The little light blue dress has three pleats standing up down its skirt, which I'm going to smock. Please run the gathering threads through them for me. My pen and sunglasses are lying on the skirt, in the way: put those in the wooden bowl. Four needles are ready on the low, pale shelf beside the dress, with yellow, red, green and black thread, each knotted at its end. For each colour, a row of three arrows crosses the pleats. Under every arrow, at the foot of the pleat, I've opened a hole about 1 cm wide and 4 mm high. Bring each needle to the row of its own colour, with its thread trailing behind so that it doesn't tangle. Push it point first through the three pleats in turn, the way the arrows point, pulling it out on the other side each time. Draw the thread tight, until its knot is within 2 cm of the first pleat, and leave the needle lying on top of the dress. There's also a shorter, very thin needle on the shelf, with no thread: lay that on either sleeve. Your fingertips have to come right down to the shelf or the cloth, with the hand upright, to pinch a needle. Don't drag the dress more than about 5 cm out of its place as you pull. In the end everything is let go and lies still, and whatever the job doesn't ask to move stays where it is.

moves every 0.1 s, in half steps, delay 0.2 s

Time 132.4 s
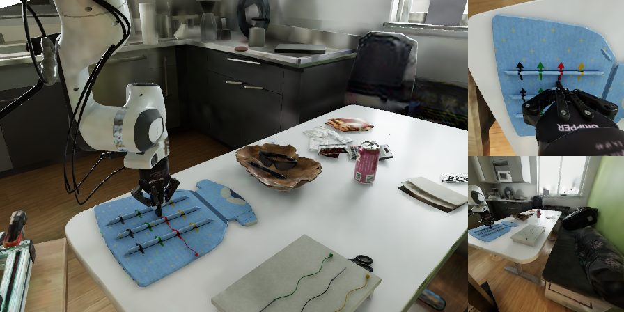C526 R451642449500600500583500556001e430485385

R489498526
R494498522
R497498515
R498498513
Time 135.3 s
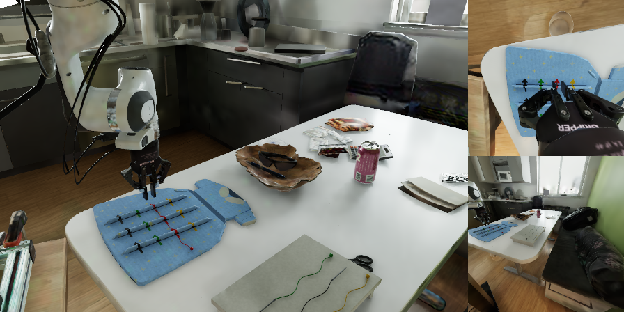C526 R443635461499600500583501557021e426483386

R515518494
R514518497
R513516500
R513518500
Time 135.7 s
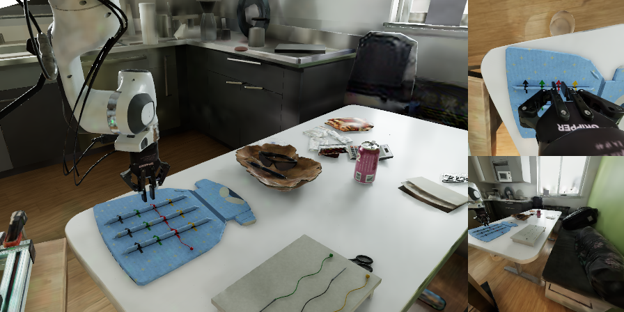C526 R443637460498600499583502556021e427484387

R513520502
R513516502
R514512504
R514508504502498495500
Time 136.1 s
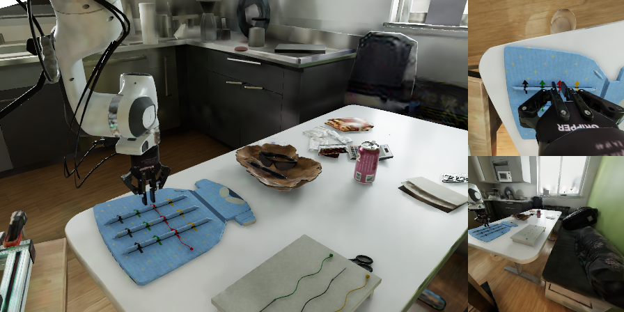C526 R443639459497600498583503556021e428485388

R515504506503498494500
R514504504503498494500
R514504504503498496500
R512502500
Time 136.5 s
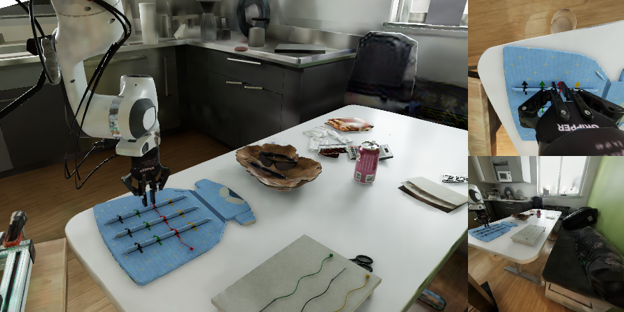C526 R443640460498600498583503555021e428486388

R507502501
R505502502
hold
hold
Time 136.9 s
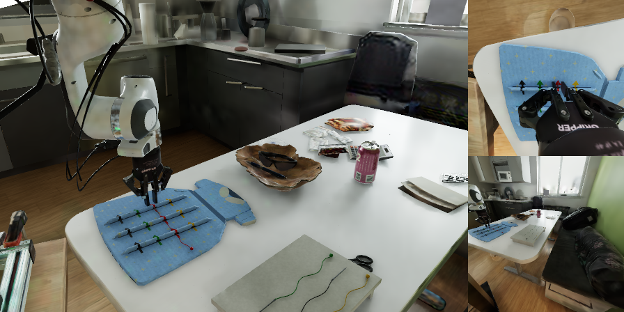C526 R444640460499600499583501556021e428486389

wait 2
R496504502
R496508505
R495512507
R497510506
R498506505
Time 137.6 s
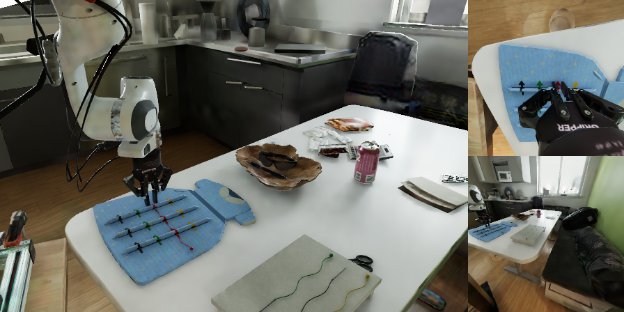C526 R444641460499600499583501556021e428487389

hold
hold
hold
hold
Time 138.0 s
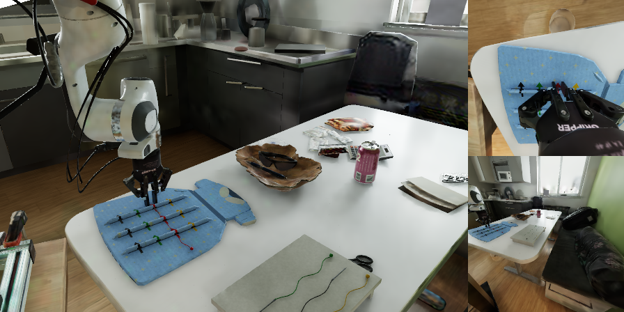C526 R444642461499600499582501557021e428487390

R500500500
R500500500500502500493
R500500500500502500493
R500500500500502500494
hold
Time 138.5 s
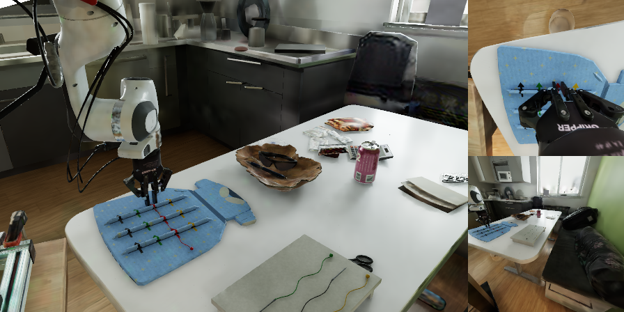C526 R444642461499600499583501556016e428487390

hold
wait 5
R499500498500500500494
R499500498500500500494
hold
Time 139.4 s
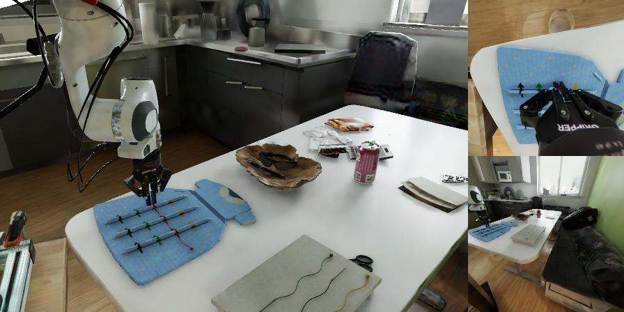C526 R444642461499600499583501555013e428487390

hold
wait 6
R499500498500500500493
R499500498500500500493
R499500498500500500495
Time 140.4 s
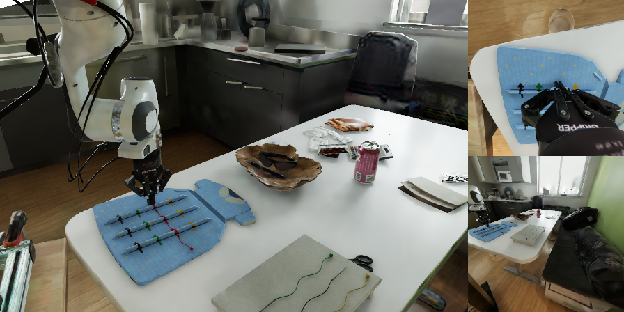C526 R444642461499600499583501555007e428487390

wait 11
R495498503
R492498507
R486498517
R482500526
R479500532
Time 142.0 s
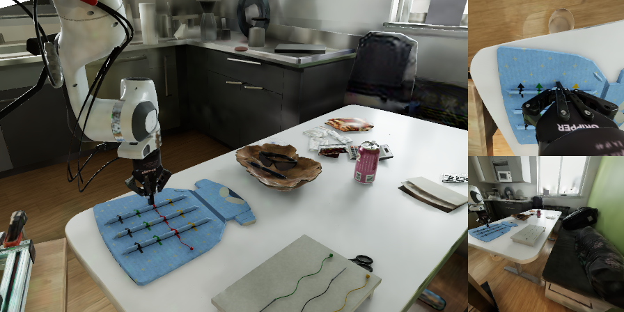C526 R444642461499600499583501555001e428487390

R480500538
R484500541
R486500542
R489500542
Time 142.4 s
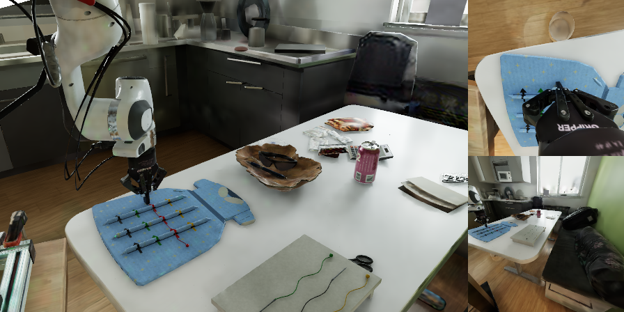C526 R440642464499600500583501556001e427488392

R488500541
R490500540
R491500537
R494500535
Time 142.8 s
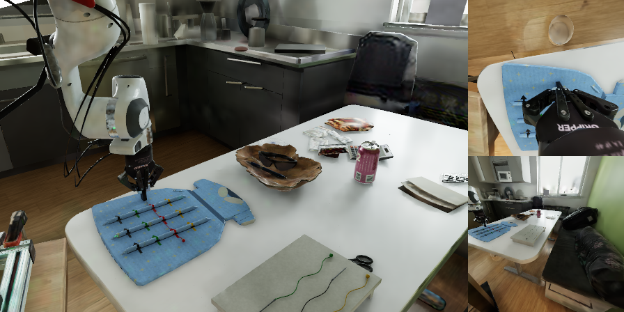C526 R437642468499600501583500556001e426489393

R498500526
R500500525
R498500526
R496500527
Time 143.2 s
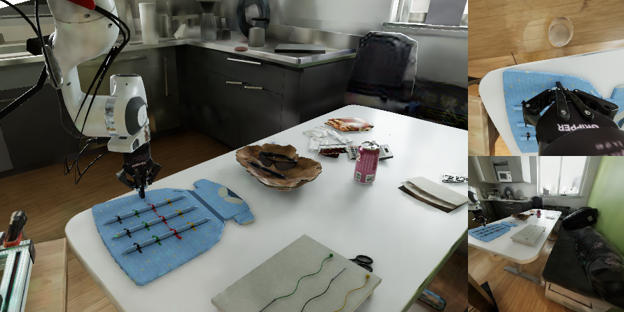C526 R435642471499600501583500556001e425490395

R495500528
R496500523e492508514
R499500519e493508513
R501500515
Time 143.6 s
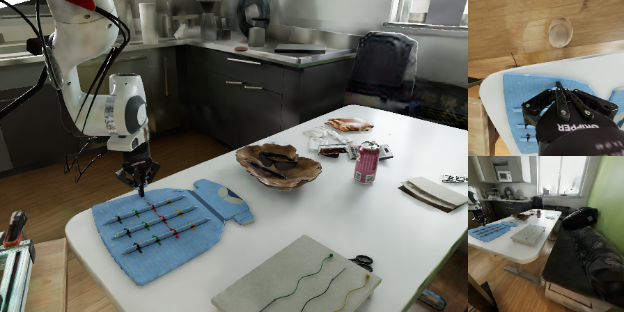C526 R434642473500600501583500556001e424490396

R502500512
R502500512
R501500511
R501500511
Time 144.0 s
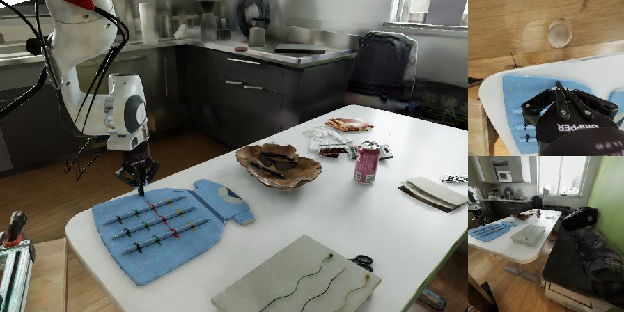C526 R434642474500600501583499556001e424491397

R502500508
R503500505
hold
hold
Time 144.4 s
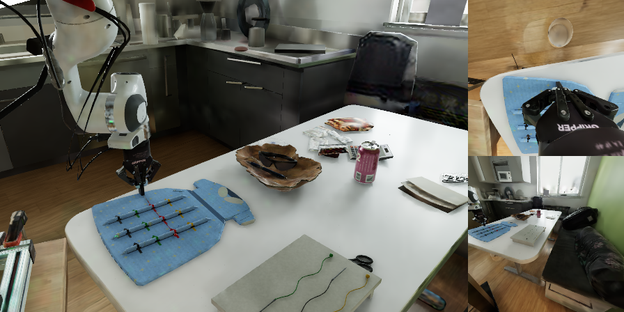C526 R434642475499600499584501555001e424491397

hold
hold
hold
R501498497500500500514
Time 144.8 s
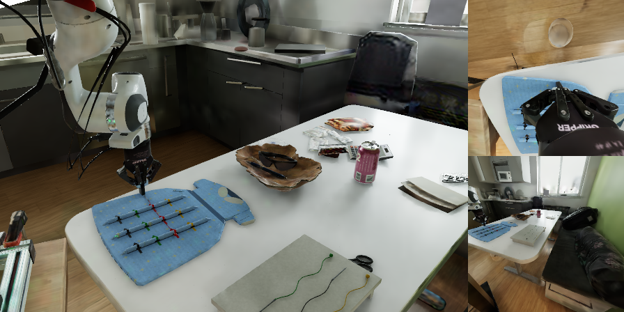C526 R434642476499600499583501555001e424491397

hold
R501496497500500500506
R501494497
R501480497
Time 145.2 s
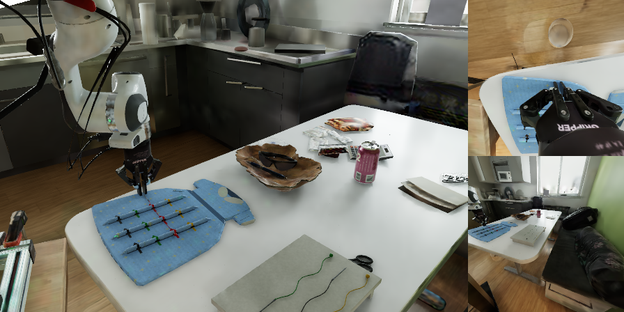C526 R434642476499600499583501556014e424491397

R501468497500500500505
R501452497500500500511
R500438496499500498510
R511402478501484497505
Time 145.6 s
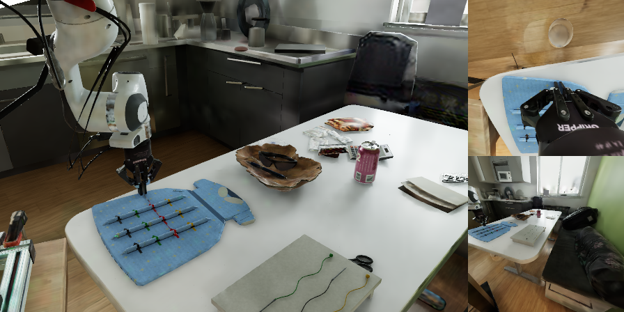C526 R435641476499600499583501556013e423491397

R524374460501470497500
R542360431502458499500
R556360406499454498500
R560392392498456496500
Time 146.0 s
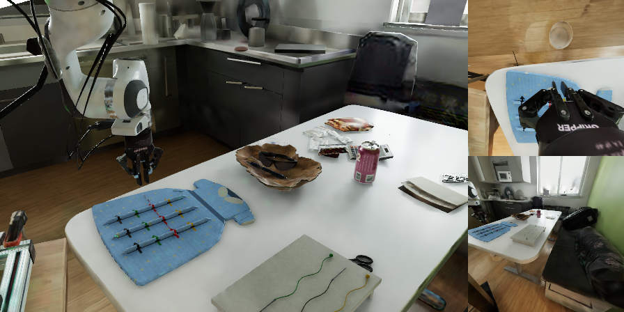C526 R437631476498600500578501563020e422486392

R557424387498460496500
R550450391498464496500
R528470417498474496500
R529480420500476496500
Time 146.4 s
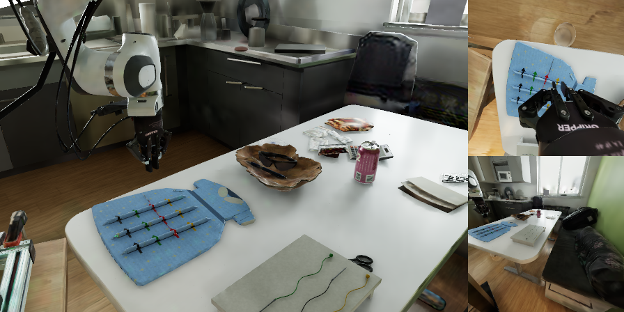C526 R447616465498600500562501578020e420476379

R532486421501472497500
R543488413503470496500
R535488431503478496500
R539488429502478495500
